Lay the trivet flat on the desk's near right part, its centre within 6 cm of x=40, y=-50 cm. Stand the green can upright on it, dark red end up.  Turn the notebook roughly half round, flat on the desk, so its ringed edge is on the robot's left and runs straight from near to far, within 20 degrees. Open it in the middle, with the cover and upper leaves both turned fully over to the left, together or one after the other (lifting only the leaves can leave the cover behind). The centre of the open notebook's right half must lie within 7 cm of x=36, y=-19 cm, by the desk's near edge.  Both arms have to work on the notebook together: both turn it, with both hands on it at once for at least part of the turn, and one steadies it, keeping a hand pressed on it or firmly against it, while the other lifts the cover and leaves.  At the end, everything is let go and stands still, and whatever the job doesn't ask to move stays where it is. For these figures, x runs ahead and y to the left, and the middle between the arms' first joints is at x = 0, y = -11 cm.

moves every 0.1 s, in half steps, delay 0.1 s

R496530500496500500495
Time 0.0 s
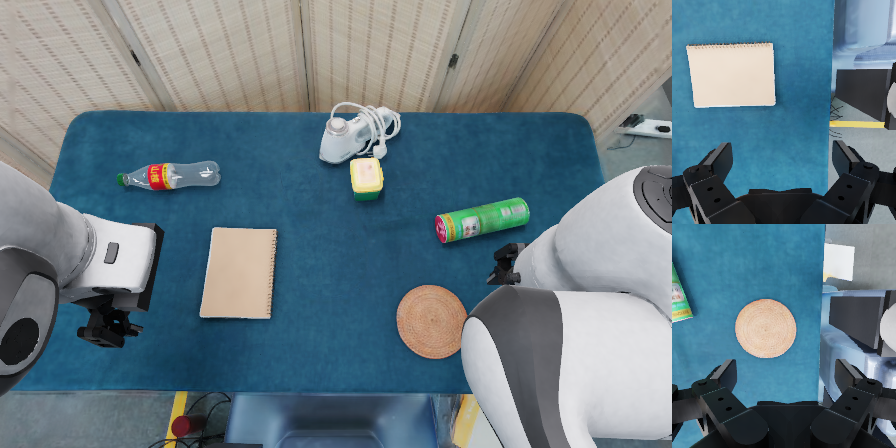C567 R557639274502600497499497400085e552552159 L431637279500600501499501400085e428552160

R492560500494500500495
R490572503494500500500
R490568503494500500495
R490562501494498500495
R490564501494498500500
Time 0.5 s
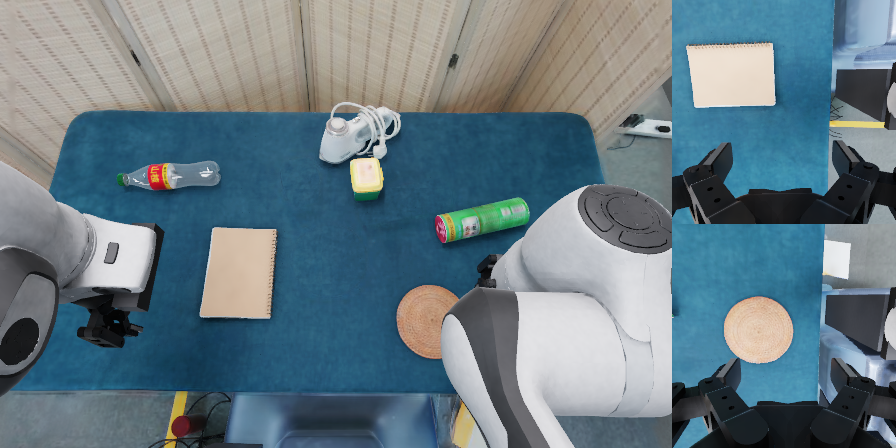C567 R555654274501600492500492400075e553548167 L431637279500600501499501400085e428552160

R490568503494500500495
R490566503494500500495
R490562503494500500500
R490568503494500500500
R490566501492500500500
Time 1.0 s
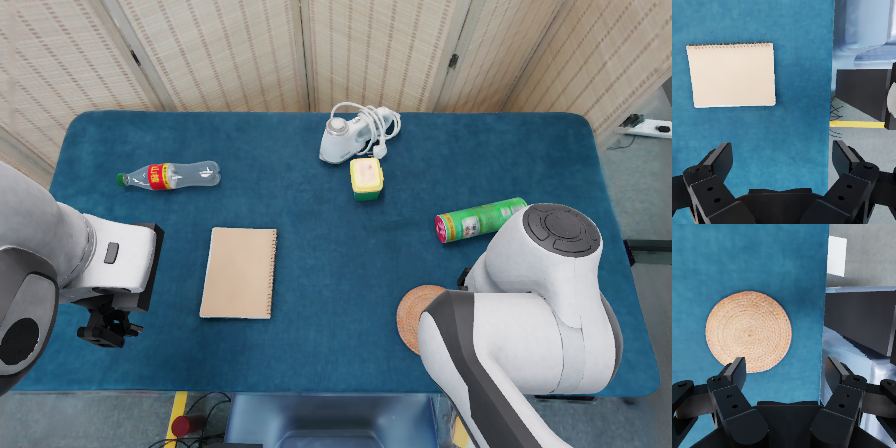C567 R553671274501599486500486401070e553545182 L431637279500600501499501400085e428552160

R490564501494498500500
R490566503494498500500
R492562502494500500500
R492562500494500500500
R492538504
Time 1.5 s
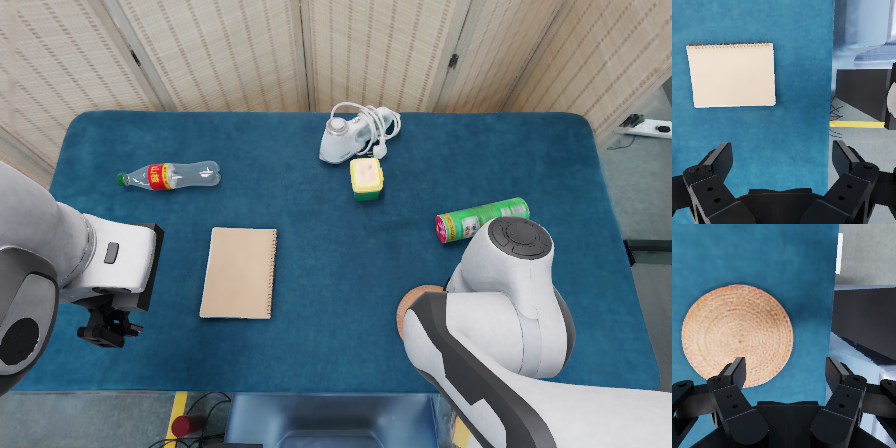C567 R551688273501598480501480402070e553544199 L431637279500600501499501400085e428552160

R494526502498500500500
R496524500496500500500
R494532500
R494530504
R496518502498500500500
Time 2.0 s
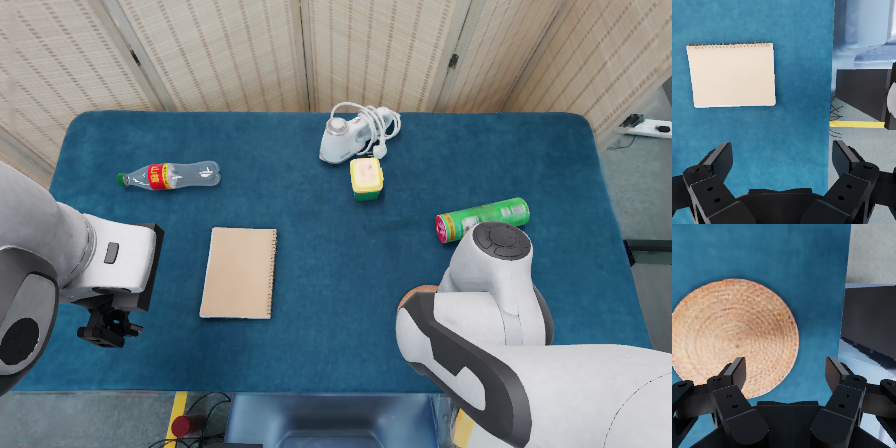C567 R551695274501598478501478402070e553546209 L431637279500600501499501400085e428552160

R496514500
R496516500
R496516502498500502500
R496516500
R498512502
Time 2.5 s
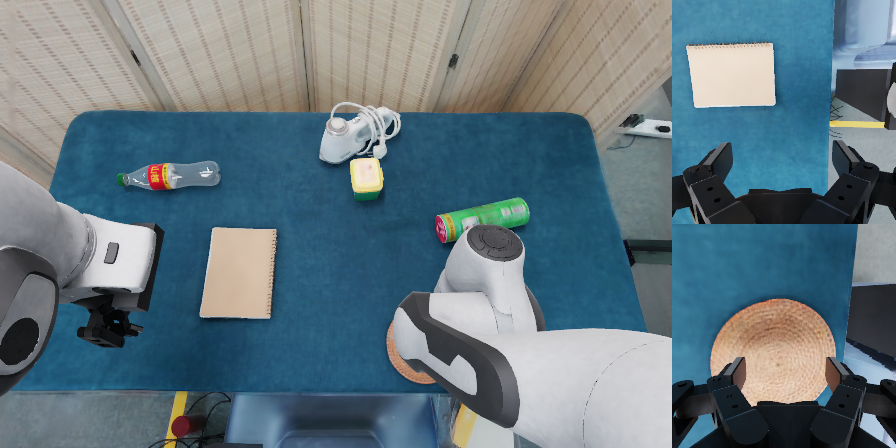C567 R550698273500597476501476403070e553547213 L431637279500600501499501400085e428552160

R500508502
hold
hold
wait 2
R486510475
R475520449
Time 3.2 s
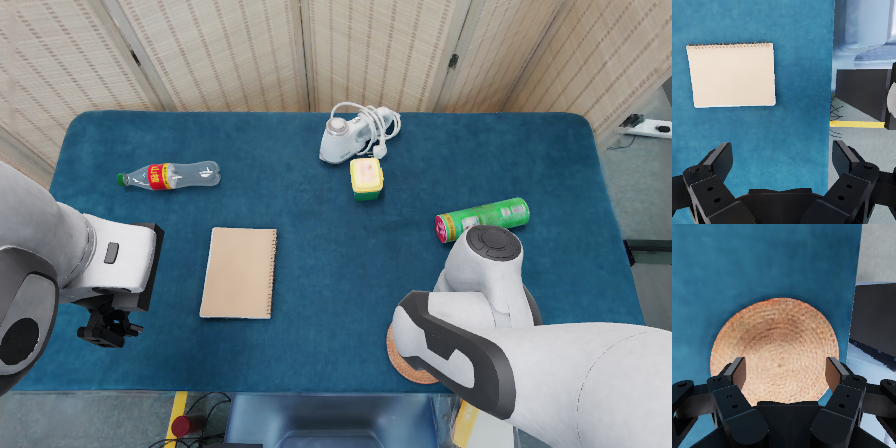C567 R550700273500597476502476403070e553547215 L431637279500600501499501400085e428552160

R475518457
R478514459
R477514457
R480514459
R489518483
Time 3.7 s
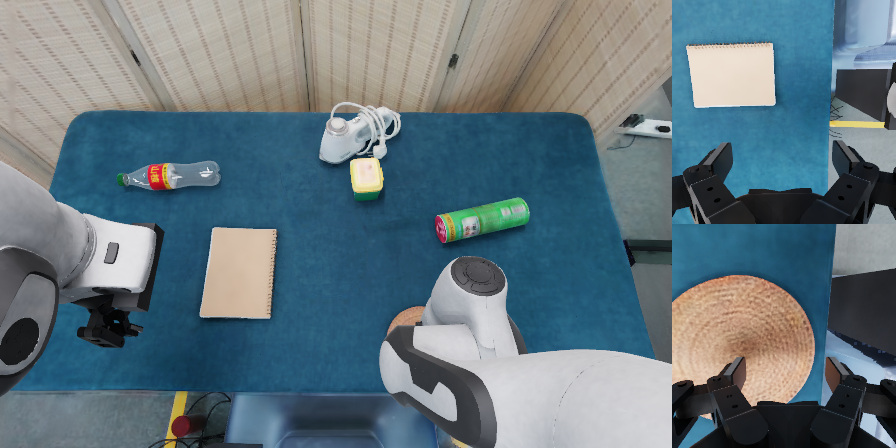C567 R544705260500597476502476403070e551547214 L431637279500600501499501400085e428552160

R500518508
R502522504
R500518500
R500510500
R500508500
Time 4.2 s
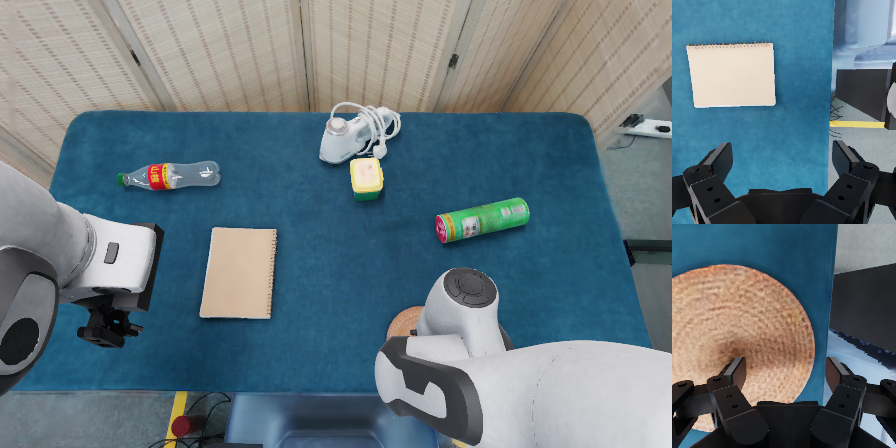C567 R544709261500597476502476403070e551548219 L431637279500600501499501400085e428552160

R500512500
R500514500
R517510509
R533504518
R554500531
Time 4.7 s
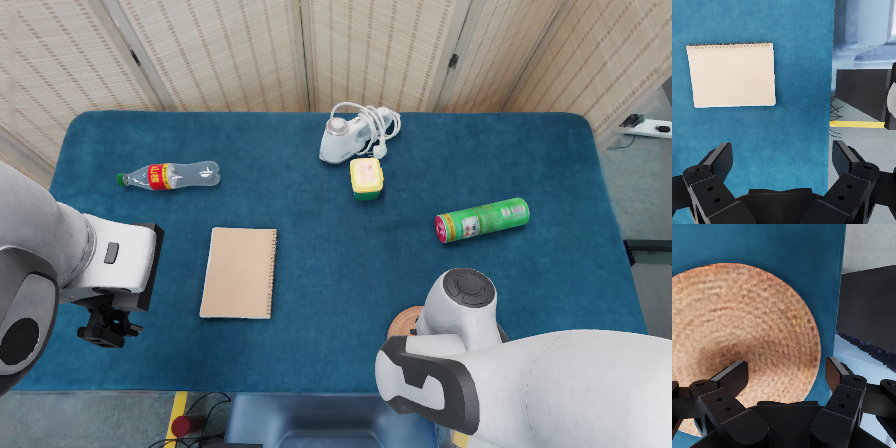C567 R546711263500597477502477403070e552549222 L431637279500600501499501400085e428552160

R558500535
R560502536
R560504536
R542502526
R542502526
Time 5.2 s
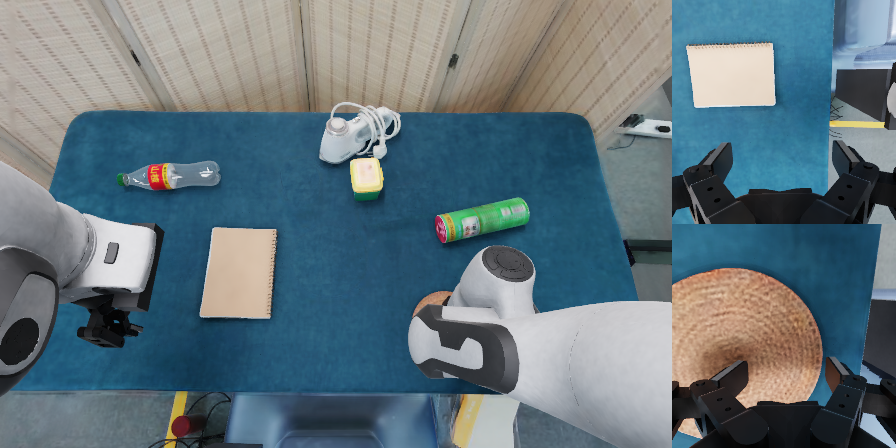C567 R561711272500597477501477403070e556551226 L431637279500600501499501400085e428552160

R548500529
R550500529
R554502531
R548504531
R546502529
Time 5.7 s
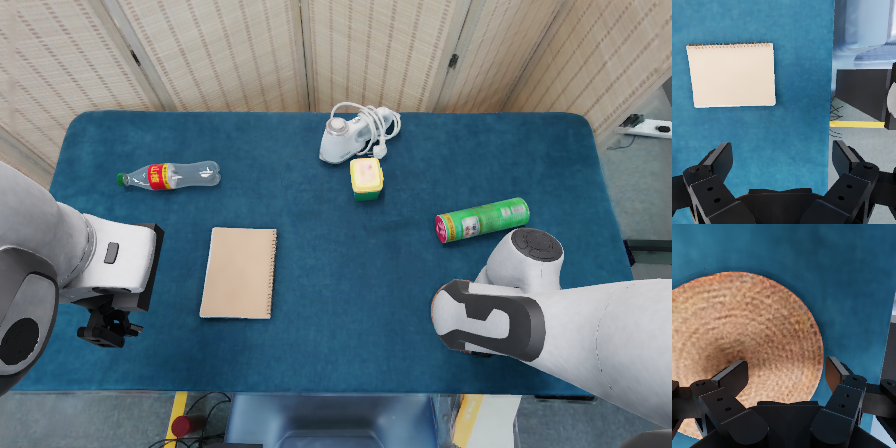C567 R572710279500597477502477403070e560553230 L431637279500600501499501400085e428552160

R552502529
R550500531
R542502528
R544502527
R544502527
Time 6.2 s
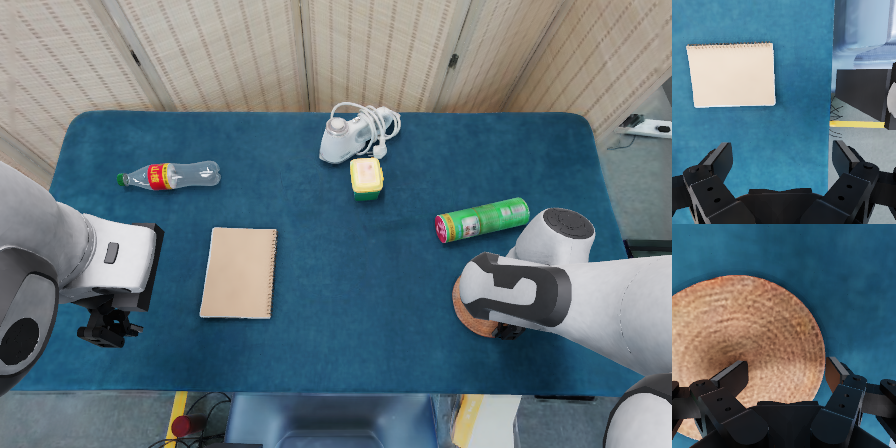C567 R584711286500597476502476403070e563556235 L431637279500600501499501400085e428552160

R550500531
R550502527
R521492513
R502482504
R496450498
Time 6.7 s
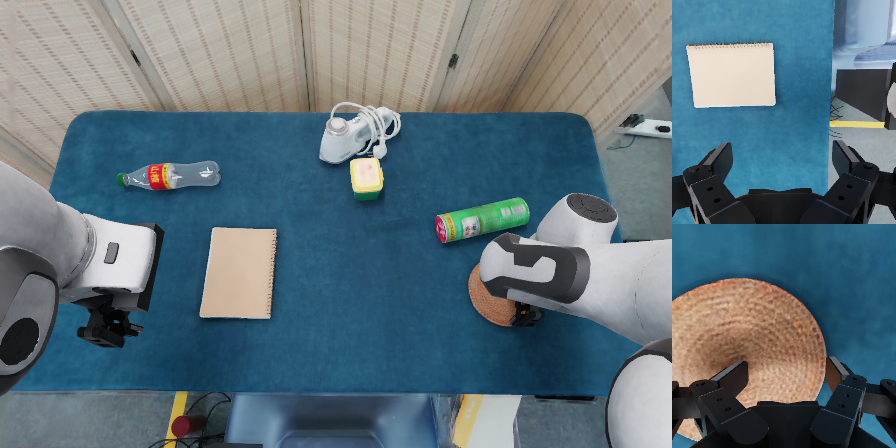C567 R593709292500597476502476403070e565557235 L431637279500600501499501400085e428552160

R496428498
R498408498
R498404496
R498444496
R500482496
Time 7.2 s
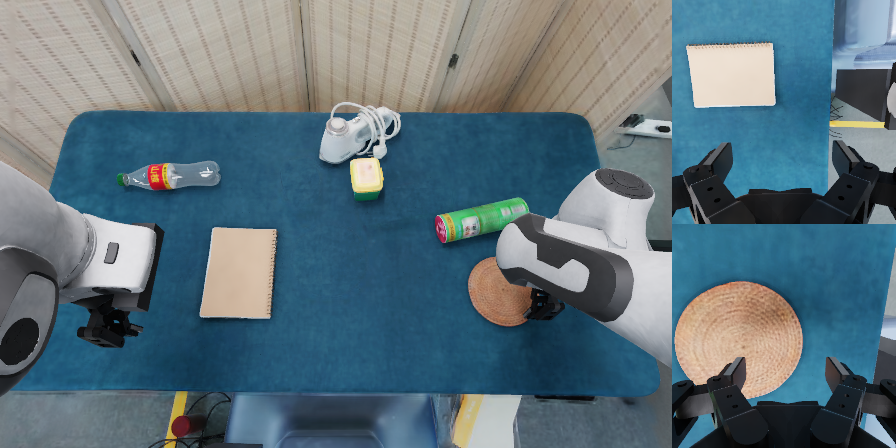C567 R593689292500597477502477403070e563551224 L431637279500600501499501400085e428552160

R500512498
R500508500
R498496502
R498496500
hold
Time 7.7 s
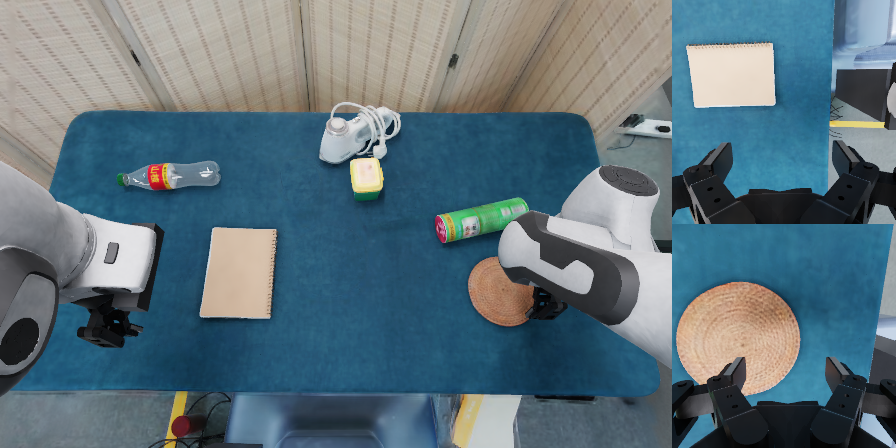C567 R592690292500597476502476403070e562550223 L431637279500600501499501400085e428552160

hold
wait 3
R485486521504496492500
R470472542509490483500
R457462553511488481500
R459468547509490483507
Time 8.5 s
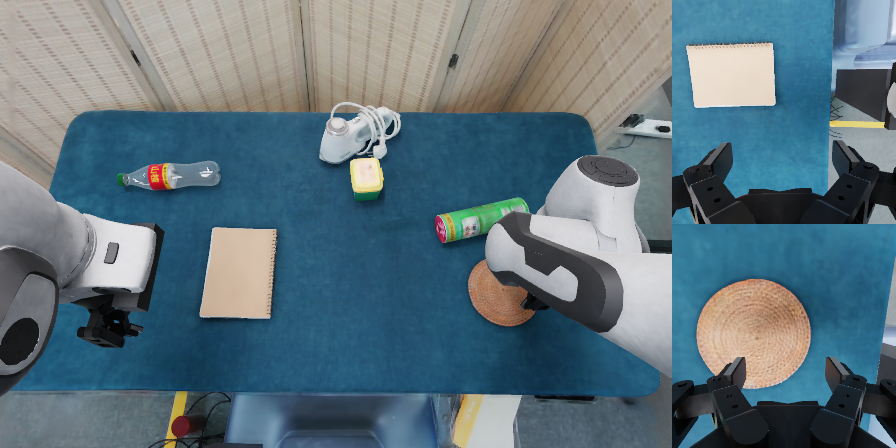C567 R587686299510598482506481402070e560550222 L431637279500600501499501400085e428552160

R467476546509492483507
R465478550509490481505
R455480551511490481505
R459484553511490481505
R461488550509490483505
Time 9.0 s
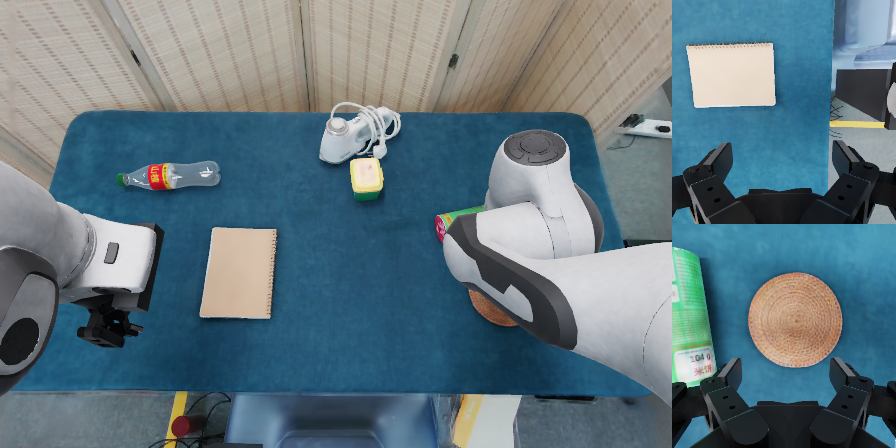C567 R577680311526596492512489401082e556549222 L431637279500600501499501400085e428552160

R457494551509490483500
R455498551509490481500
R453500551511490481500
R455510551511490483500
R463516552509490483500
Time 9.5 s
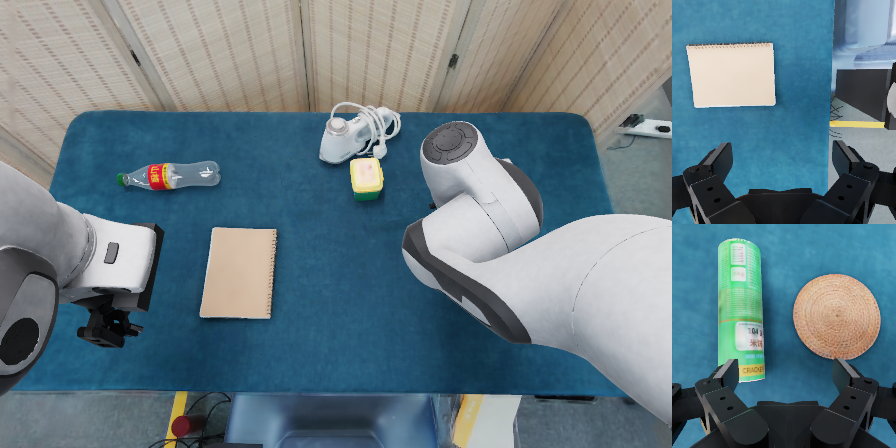C567 R565679324541591504521495402082e552552228 L431637279500600501499501400085e428552160

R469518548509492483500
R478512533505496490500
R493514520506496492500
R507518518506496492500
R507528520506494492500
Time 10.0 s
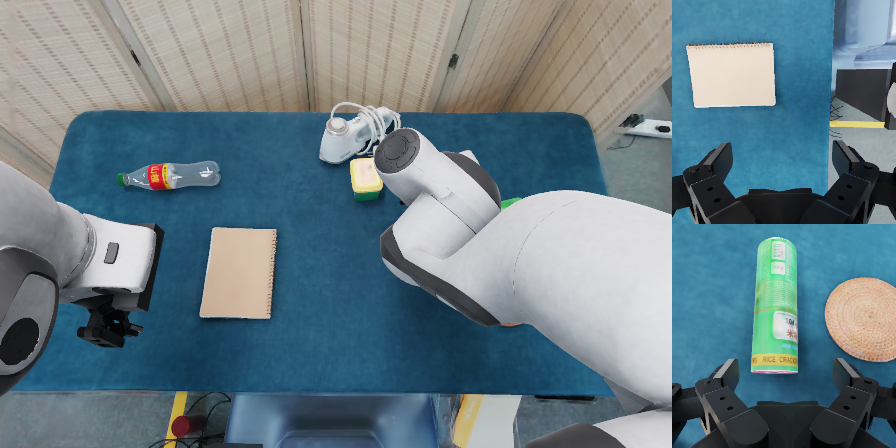C567 R560684332550586512526498403082e548556235 L431637279500600501499501400085e428552160

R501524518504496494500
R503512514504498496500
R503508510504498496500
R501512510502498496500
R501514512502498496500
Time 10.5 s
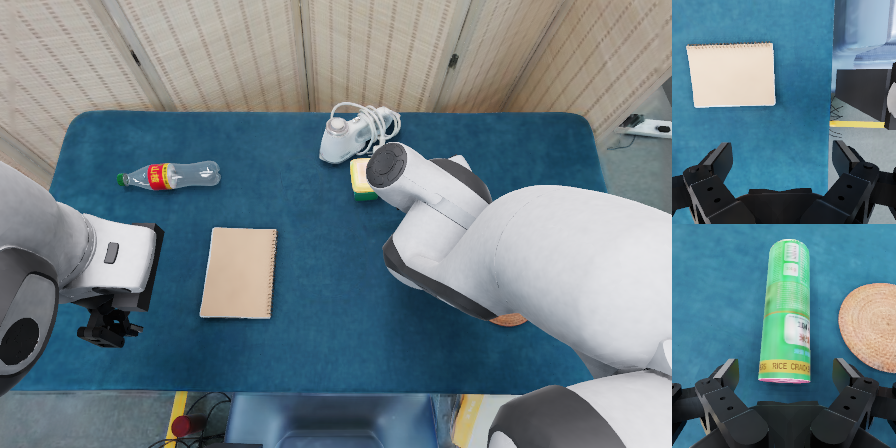C567 R561688335553583516529499404082e547558239 L431637279500600501499501400085e428552160

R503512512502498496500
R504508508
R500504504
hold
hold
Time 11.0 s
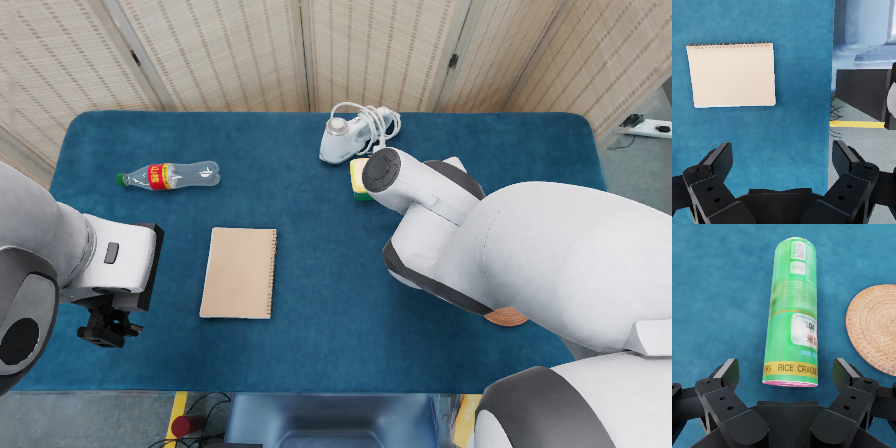C567 R561690337554582517530500405082e547561242 L431637279500600501499501400085e428552160

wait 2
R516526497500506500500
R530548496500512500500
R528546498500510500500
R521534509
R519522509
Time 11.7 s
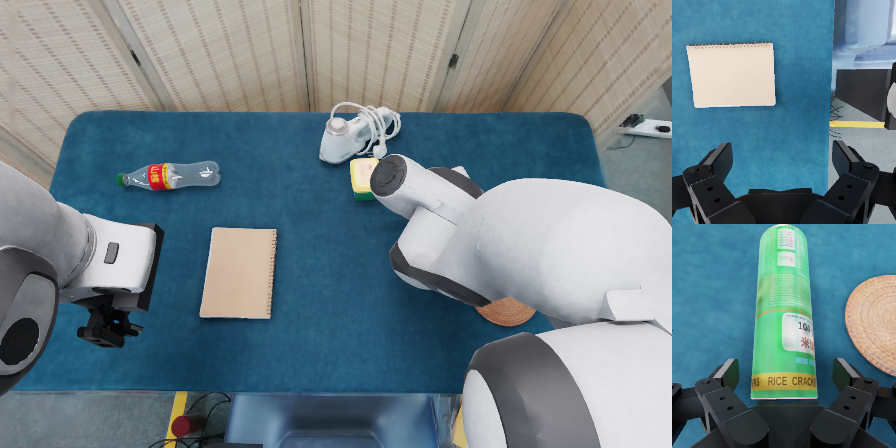C567 R566698336555582513524500403082e547564247 L431637279500600501499501400085e428552160

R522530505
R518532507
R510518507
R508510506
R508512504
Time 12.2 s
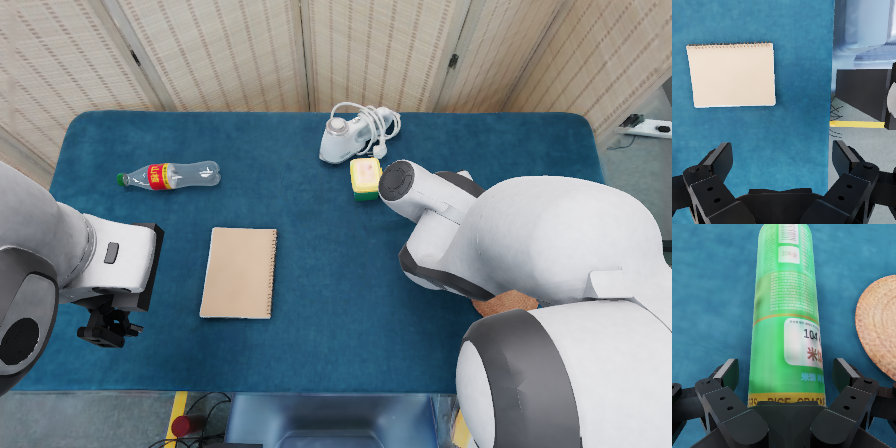C567 R570704337556582513524500403082e547568250 L431637279500600501499501400085e428552160

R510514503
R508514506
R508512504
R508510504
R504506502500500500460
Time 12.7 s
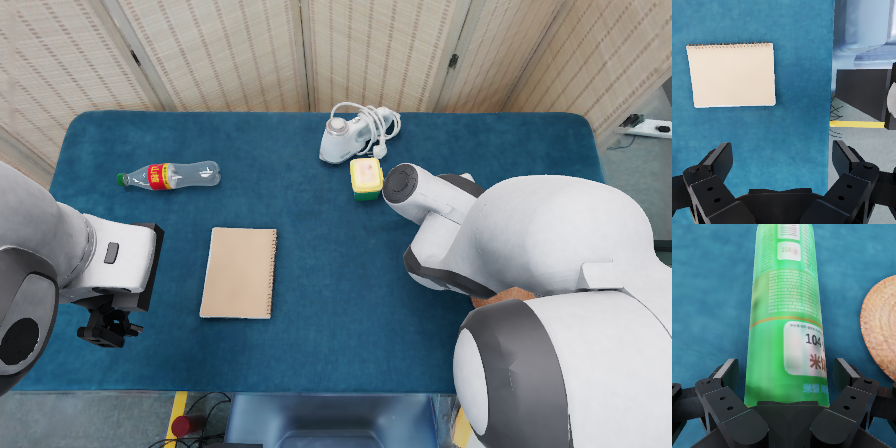C567 R572707338556582513524500403082e548569252 L431637279500600501499501400085e428552160

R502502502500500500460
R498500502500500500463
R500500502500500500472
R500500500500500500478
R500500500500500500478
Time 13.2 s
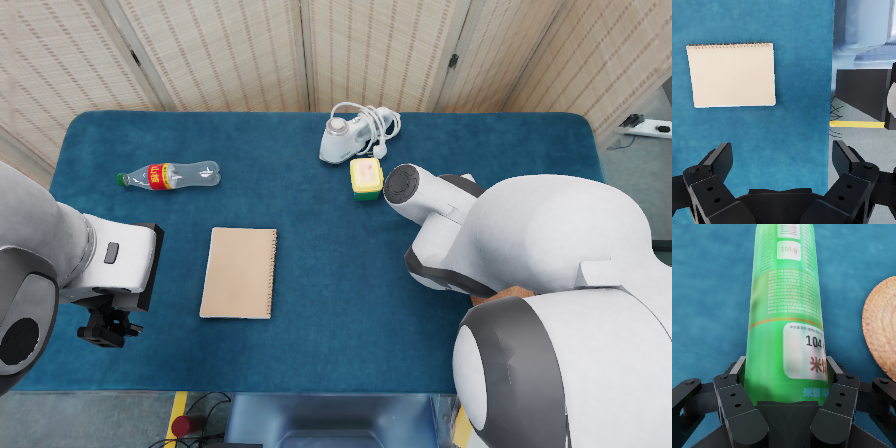C567 R572707338556582513524500403062e549567250 L431637279500600501499501400085e428552160

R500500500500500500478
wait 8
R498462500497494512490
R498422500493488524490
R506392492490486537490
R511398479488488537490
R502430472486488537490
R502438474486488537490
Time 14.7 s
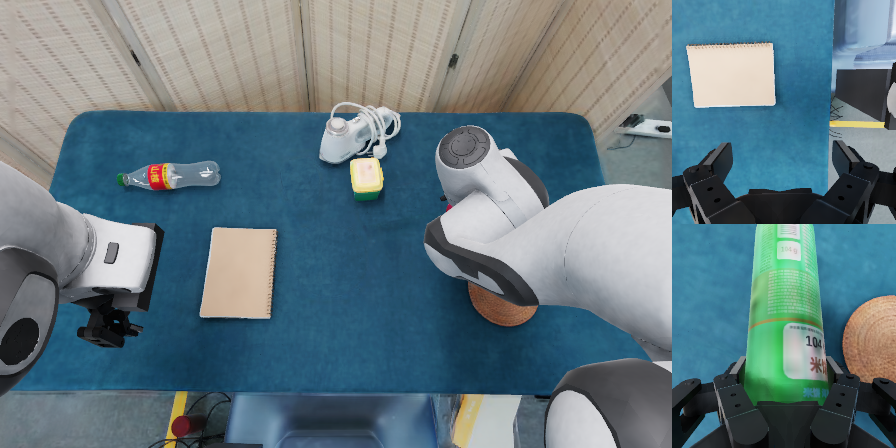C567 R573687336530595511534500406062e557557237 L431637279500600501499501400085e428552160

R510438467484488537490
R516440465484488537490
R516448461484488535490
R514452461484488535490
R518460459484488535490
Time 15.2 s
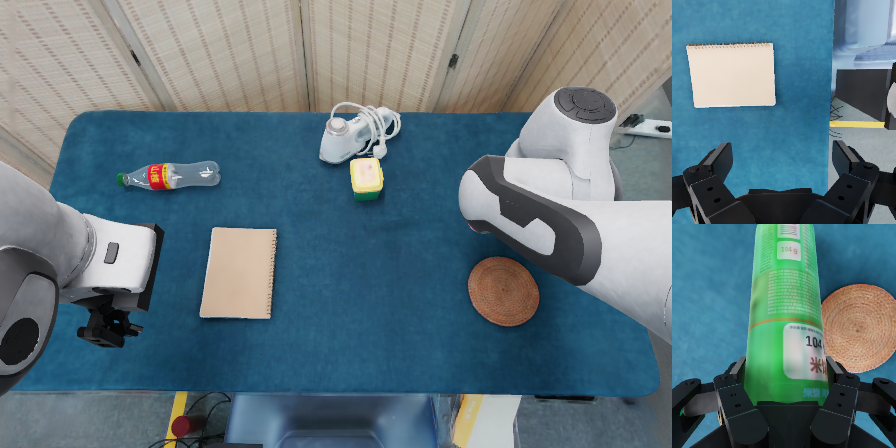C567 R577674328502600500543499410062e562552227 L431637279500600501499501400085e428552160

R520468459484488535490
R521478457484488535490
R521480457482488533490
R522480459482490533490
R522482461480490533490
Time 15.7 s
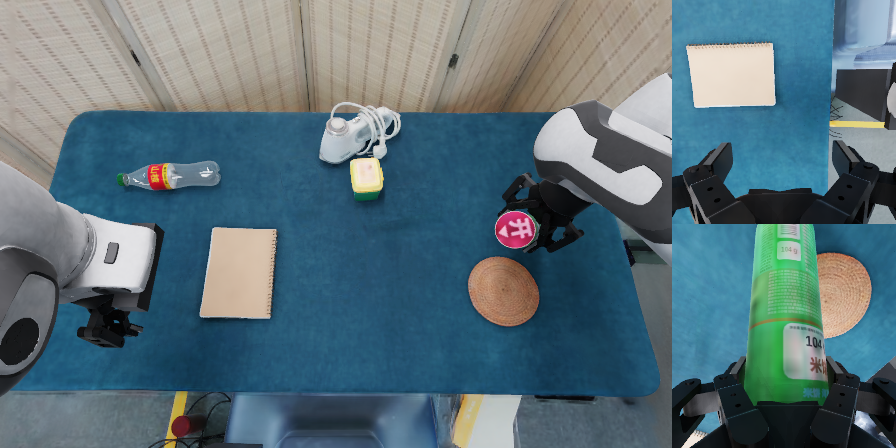C567 R583667315471594481553499415062e568552226 L431637279500600501499501400085e428552160

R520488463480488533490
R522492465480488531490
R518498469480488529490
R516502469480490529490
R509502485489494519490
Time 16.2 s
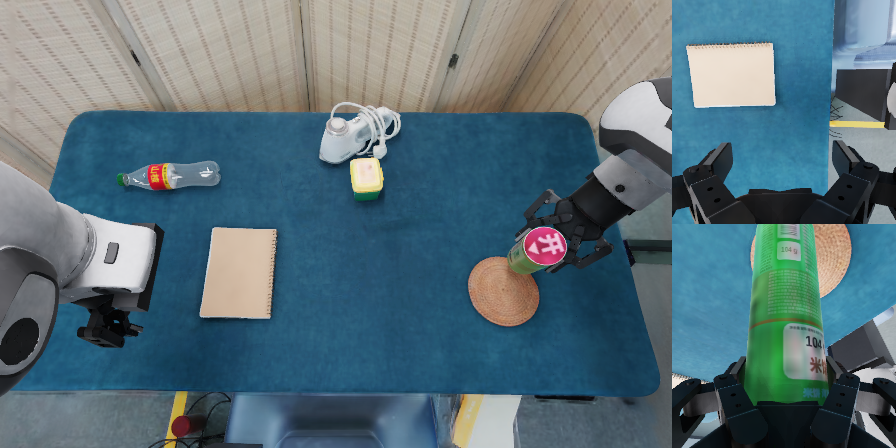C567 R588666304450577461561499421062e577559233 L431637279500600501499501400085e428552160

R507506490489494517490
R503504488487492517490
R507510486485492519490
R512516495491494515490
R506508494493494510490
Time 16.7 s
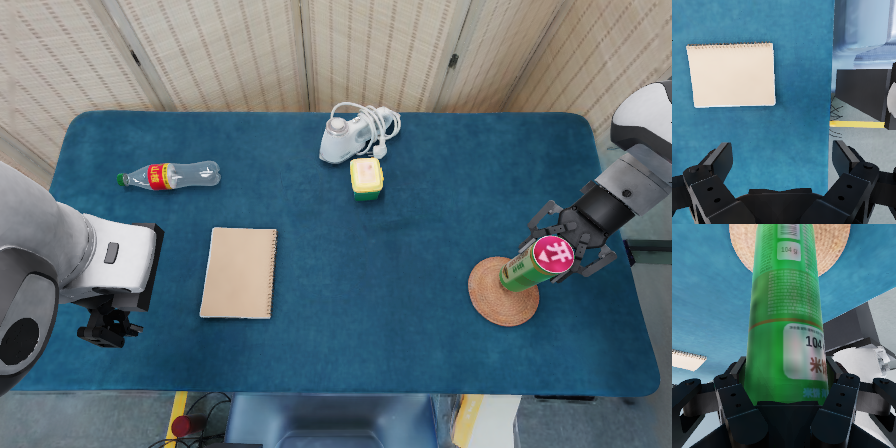C567 R590669301443566451565499424062e583566240 L431637279500600501499501400085e428552160

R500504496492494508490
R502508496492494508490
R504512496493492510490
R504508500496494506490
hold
